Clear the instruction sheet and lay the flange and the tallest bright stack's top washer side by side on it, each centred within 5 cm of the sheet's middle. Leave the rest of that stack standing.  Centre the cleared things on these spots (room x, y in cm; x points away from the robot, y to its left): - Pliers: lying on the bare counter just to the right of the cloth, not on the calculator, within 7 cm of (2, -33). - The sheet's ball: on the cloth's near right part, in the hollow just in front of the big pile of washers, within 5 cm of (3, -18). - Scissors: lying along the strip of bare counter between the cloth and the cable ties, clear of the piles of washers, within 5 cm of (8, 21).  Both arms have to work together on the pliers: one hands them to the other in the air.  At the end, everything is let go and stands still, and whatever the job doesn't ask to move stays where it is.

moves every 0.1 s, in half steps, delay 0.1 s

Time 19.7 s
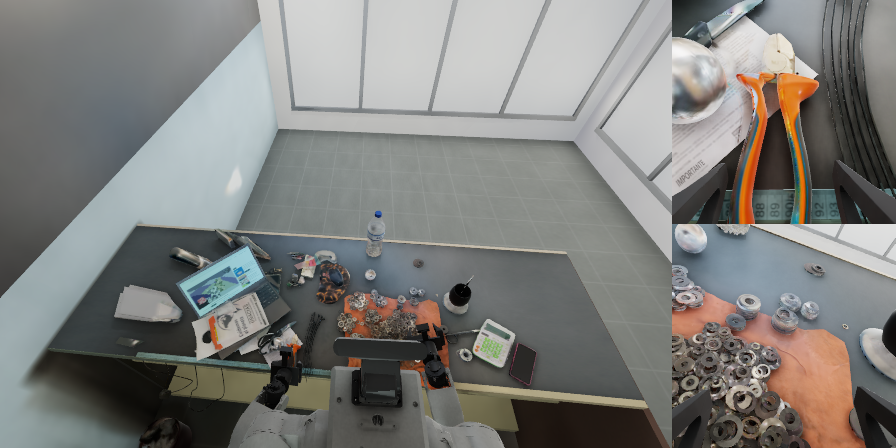C547 R584787377504539592596473507089e589788221 L453805351509571570599499488069e405761213

L496500501
L497500503
hold
L492500503500500500492
L487500501500500500492
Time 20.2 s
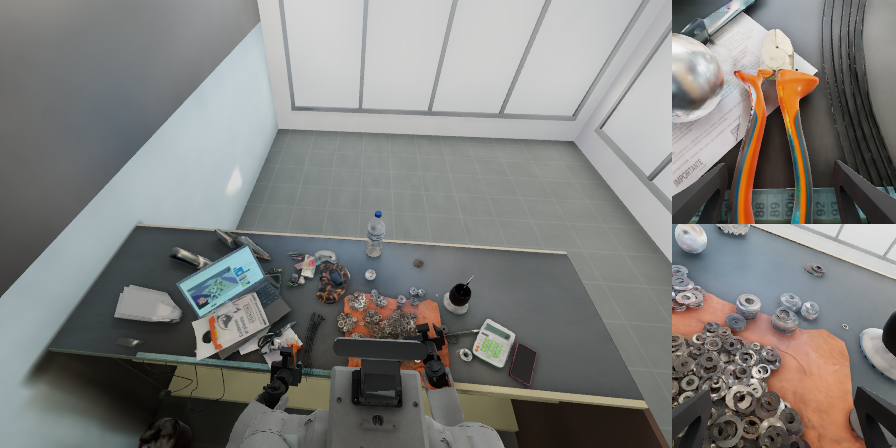C547 R584787377504539592596473507089e589788221 L453805351509571570599500487068e403760214

L490500501500500500460
L499504499500502500460e489492503
L500502500500500500460e489494503
L499502499500500500460
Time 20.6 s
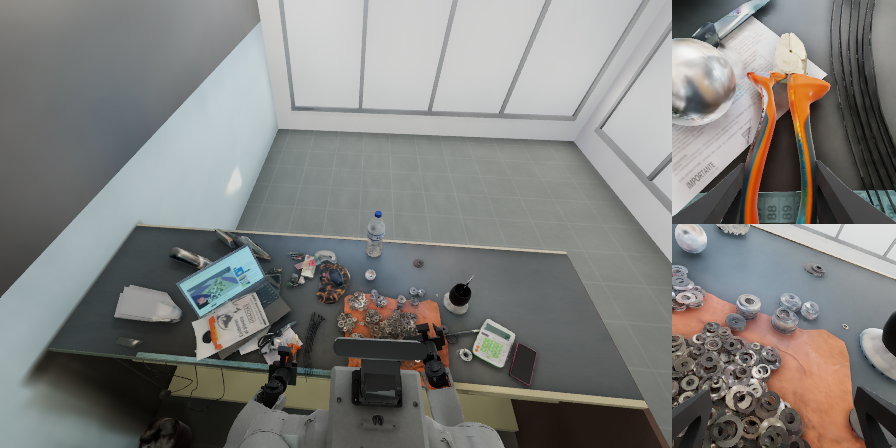C547 R584787377504539592596473507089e589788221 L451804352509571570599500488044e402759214

L499502499500500500460
L500502500500500500460
L501480499
L504456499
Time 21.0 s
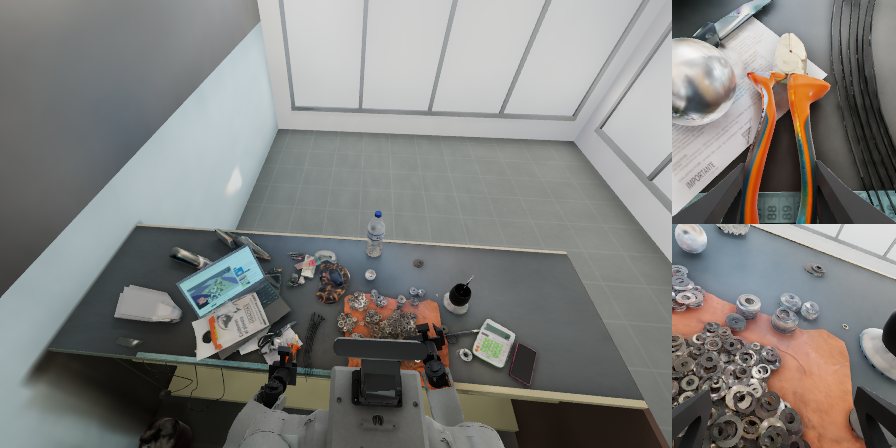C547 R584787377504539592596473507089e589788221 L451804352509571570599500488044e401759215

L506442500
L510430507e484496513
L507452507e484494513
L504476507
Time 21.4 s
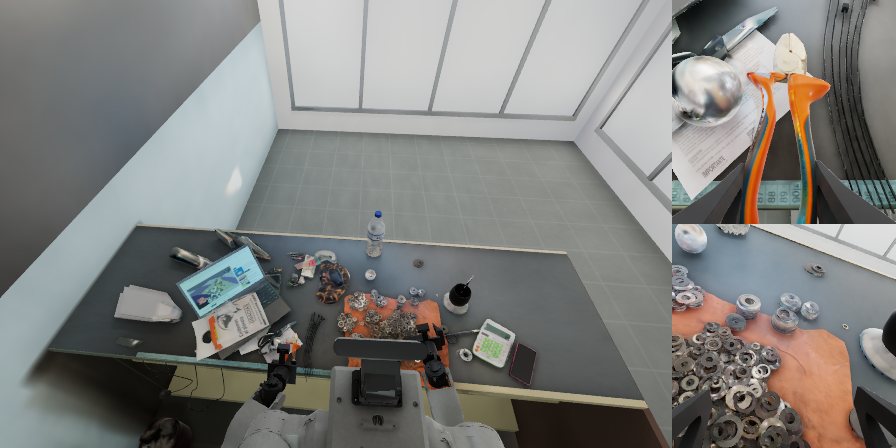C547 R584787377504539592596473507089e589788221 L451797350508572569599500488044e401758215

L500490506
L501492504
L501492504
L501492504
L501492504
L501492504
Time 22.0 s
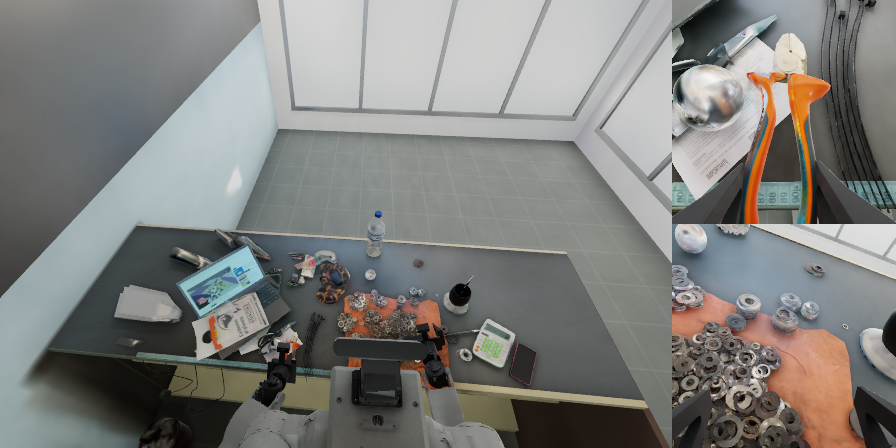C547 R584787377504539592596473507089e589788221 L451795351508572569599501488044e399758216

L500496503
hold
hold
hold
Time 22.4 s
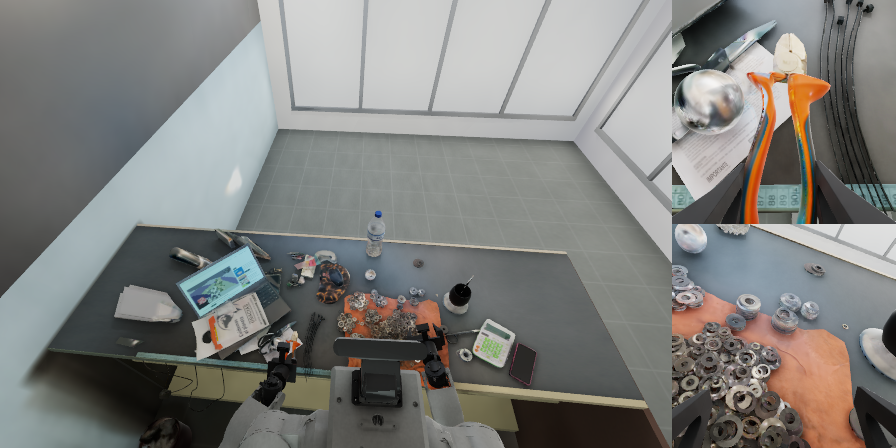C547 R584787377504539592596473507089e591788222 L452795351508571570599500488044e398757217

hold
R489498500496490499500 L513492504500510500490
R476496499493478499500 L524482510500520500490
R467494499489468497500 L537474517499532501490e420466570
R463488500490466496500 L542470520501538501490e403456589
R463486500490464496500 L552474521500544503490e397448606
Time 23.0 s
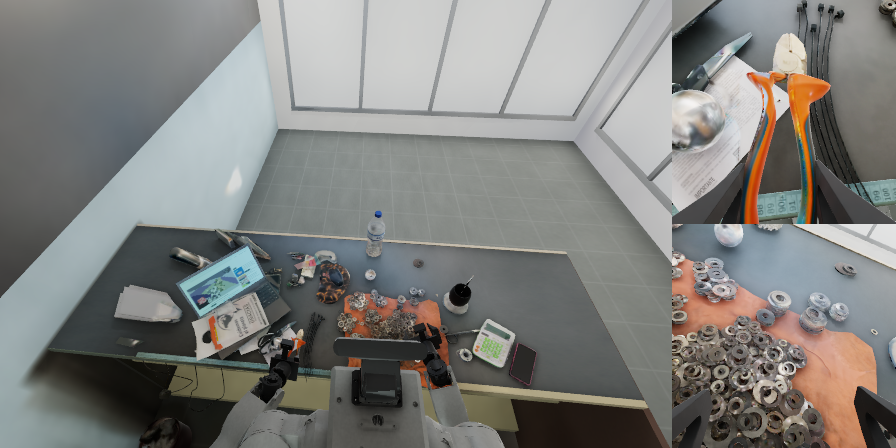C547 R578788377490545589594474524089e598786223 L456792353517571568597500476044e392755223

R462486499489462497500 L558476524500546503490e401446619
R462488499487462496500 L561480527501548501490e409446632
R465486502489464494500 L564484529501550501490e414442640
R462488502490464496500 L564488532500550503490e424442650
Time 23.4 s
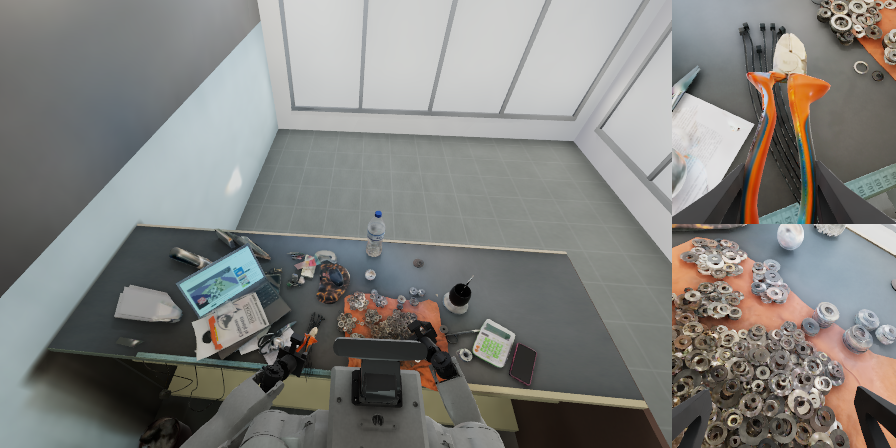C547 R570786376469553579584476549089e615783231 L466789356534571562588499453044e378748239

R462490502490464496500 L565490534500550503490e437446652
R465492502489462494500 L565488537503552503490e452456650
R469490503489464494500 L568488539503554503490e468470643
R472488506489464494500 L572490541503558503490e484486641
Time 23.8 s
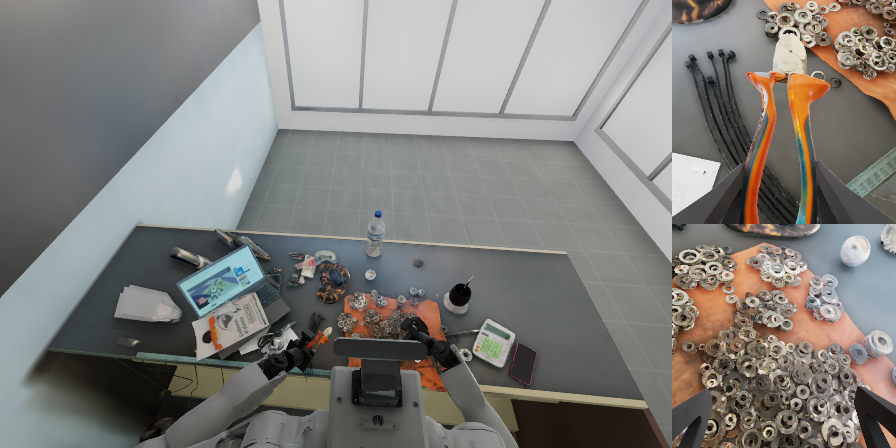C547 R559784374448560561565481574089e630778245 L476788359548571551574498433044e370742258

R467488504487464496500 L578490544503562503490e496500643
R469488506490464496500 L585490548503568503490e508512648
R472486509491466494500 L592490549501574504490e519522657
R470488507490466496500 L599490553501580504490e530530668
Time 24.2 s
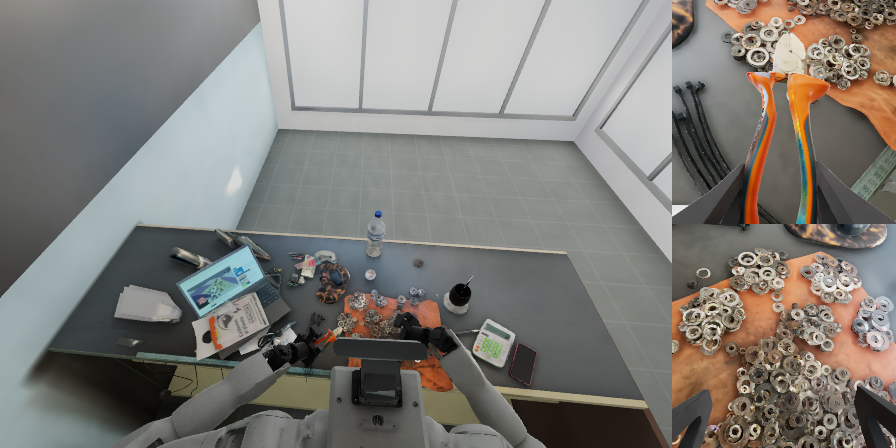C547 R551783373437566540543488589089e639773261 L483787362557570543562498421044e369743269

R467486507489464497500 L608488556501586504490e540536681
R468484510489464497500e523472596 L616488559503592506490e553540694
R468484510490464496500e516472595 L620488560503596506490e562544702
R477486509494474497500e512478571 L612488555503588506490e559536691
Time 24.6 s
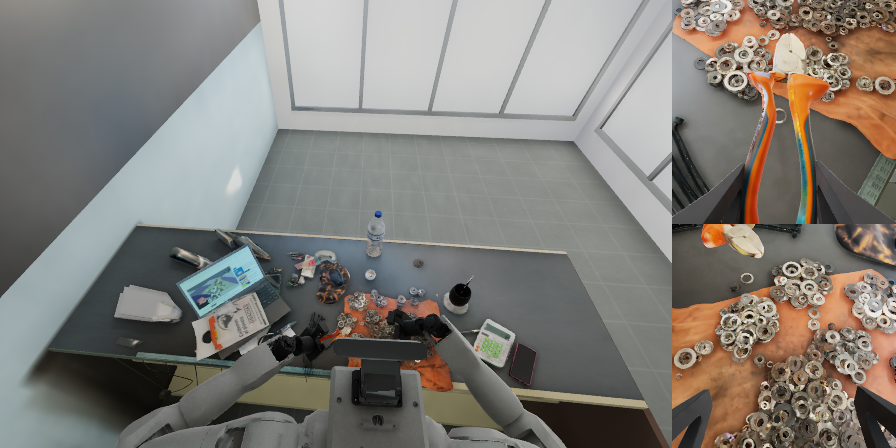C547 R545783372431569521525495597089e642770273 L489787364563570535550498413044e371745277

R484486510496480499500e506484557 L612488555501588507490e564534694
R489488509496484499500 L608486553501586507490e567530691
R492494506497488497500 L603486552501584507490e569524686
R492496506499490499500 L595486549503578508490e567520677
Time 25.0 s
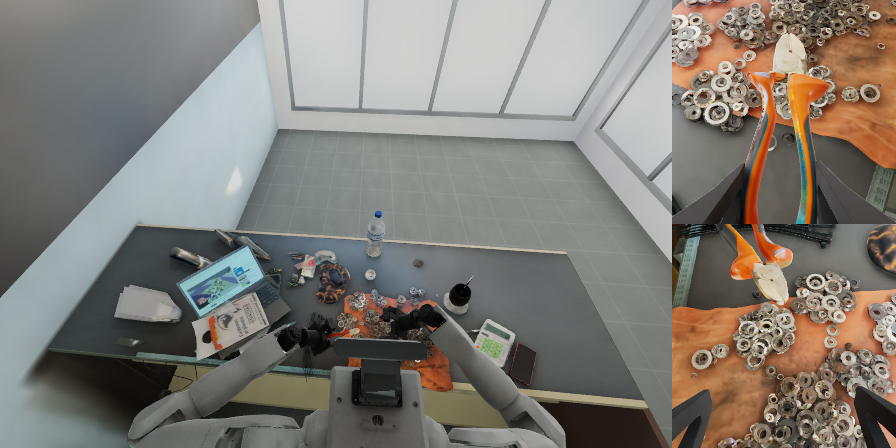C547 R541781372430571508511499599089e643767283 L496787367568569524535498406044e374749286

R496496504500494500500 L584486544503570508490e560512658
R500498506 L575486541503562508490e556508645
L565486539503556508490e553504631
L558486535503550506490e548502619
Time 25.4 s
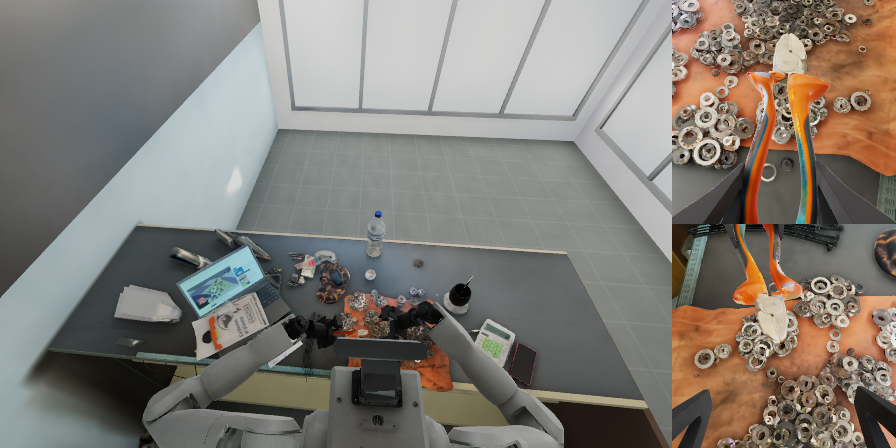C547 R541781373430571505507500600089e643766286 L504787370571570509514499401044e379751299

L550486532503542506490e544500603
L543488531501534504490e538500586
L531488525503522503490e530500561
L517488520503510500490e517500534
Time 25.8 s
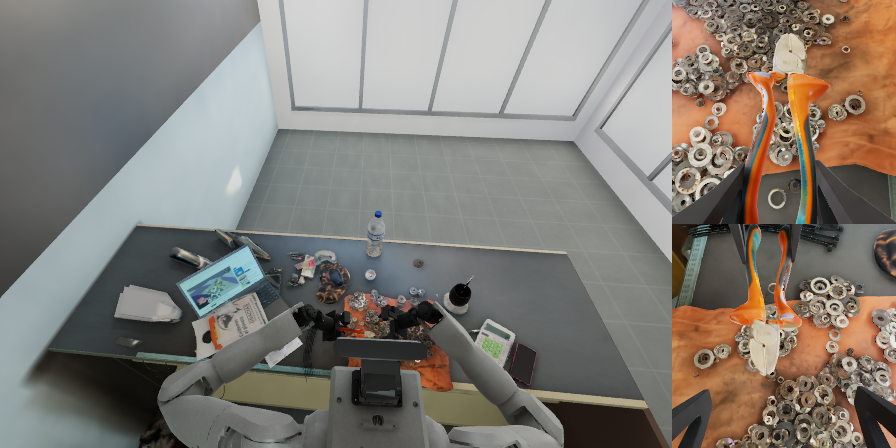C547 R541781373430571505507500600089e643767286 L509787373570572497497499400044e383752309

L507490510
hold
L500504497
L500504497
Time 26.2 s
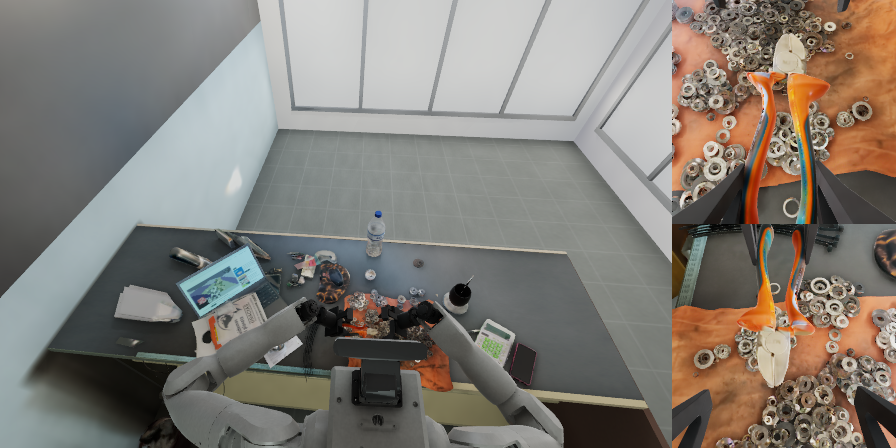C547 R541781373430571505507500600089e643767286 L511785375570571497494501400044e385752313

L500504497
L500504497
L499502499
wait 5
R487506499500500500487
R475512497500502500487
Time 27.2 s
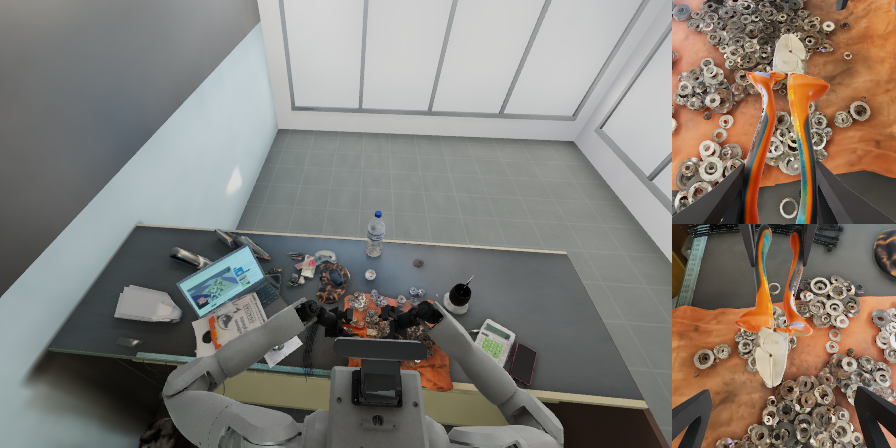C547 R540781373430571505507499600084e642767287 L511785374570571496494500400044e385752313

R467514496499502501479
R472512497499502501487
R479510499500504500492
R489506500
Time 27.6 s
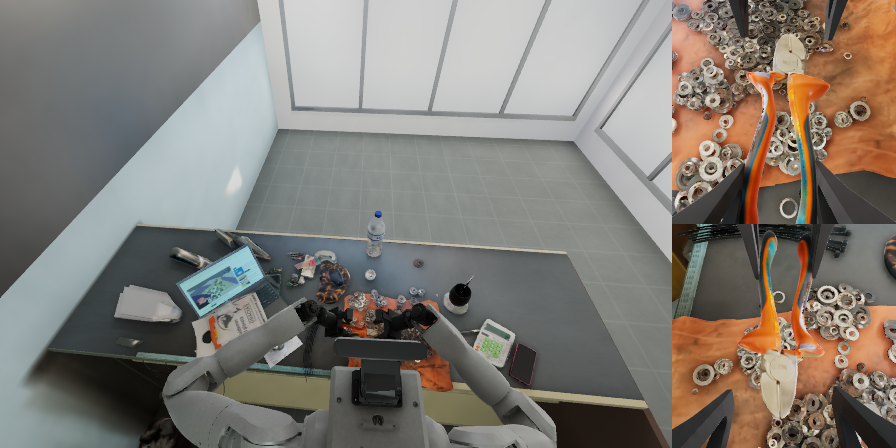C547 R535783372429571505507500600061e640769287 L511785374570571496494500400044e385752313

R490504499500502500488
R489506497500500500488
R486508497500502500493
R483508497
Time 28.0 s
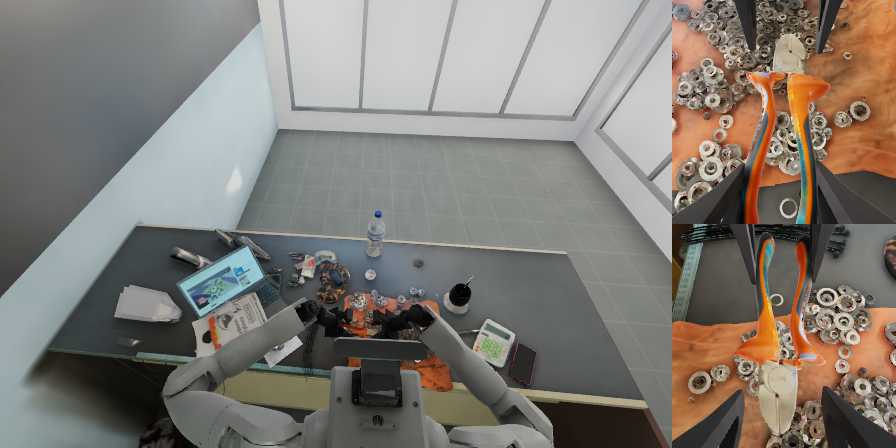C547 R532785372430571506508500600048e638771287 L511785374570571496494500400044e385752313

R487506499
R492502497500500500460
R499500499500500500460
R500500500500502500464
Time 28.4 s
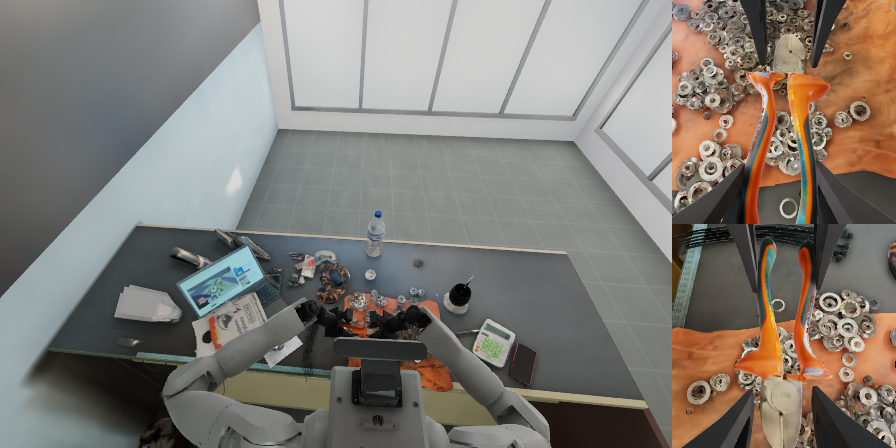C547 R531785372430571506509500600030e637772288 L511785374570571496494500400044e385752313

R500500500500502500475
R500500500500502500475
R500502500500502500475
hold
hold
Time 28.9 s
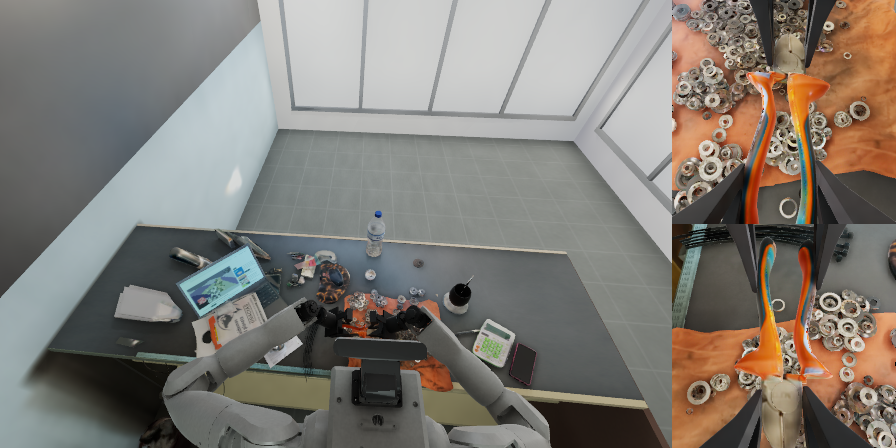C547 R531785372430571506509500600025e637772288 L511785374570571496494500400044e385752313

hold
hold
hold
L501498499500500500529
L501498499500500500529
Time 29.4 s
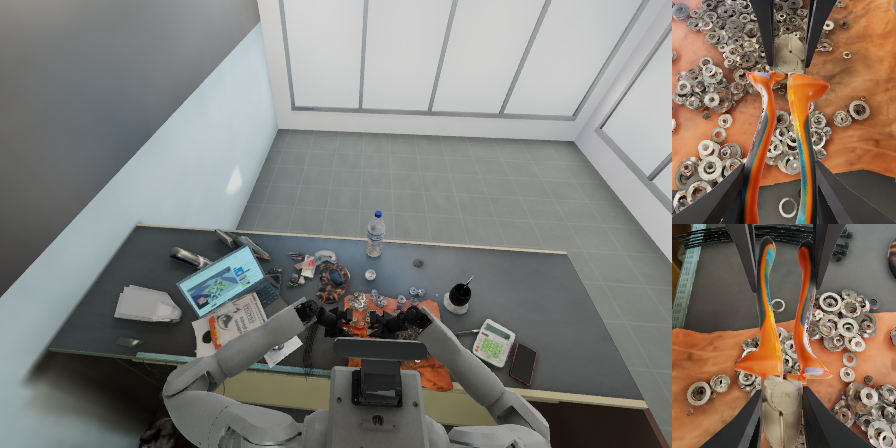C547 R531785372430571507509500600025e637772287 L511785374570571496494500400045e385752313

L501498499500500500527
R497494497 L499504501500500500507
R497492497 L499504501
R499494499 L500504500
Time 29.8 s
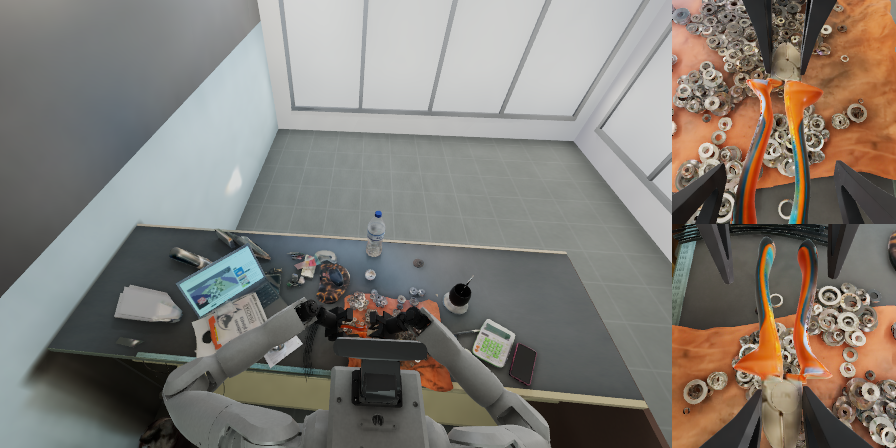C547 R531787372431572507511500599025e637772287 L511784374571571496494500400071e385752313

R500496500
R525498497500504500490 L475498503500496503512
R554498494500508500490 L449492503500492503512
R575504487501512499490 L425496502499488504514
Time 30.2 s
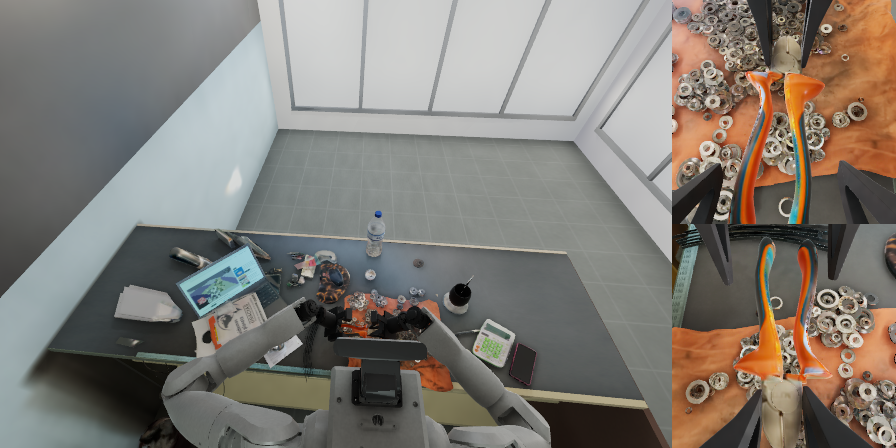C547 R533785372429570508511500599025e638771285 L509784374570571497495500400079e384750311

R581516481499514496490 L418502497499488504509
R576518474497512497490 L419506490499488504505
R545512480497506500490 L450506490497494503500
R548512480499508499490 L449508489497494503500
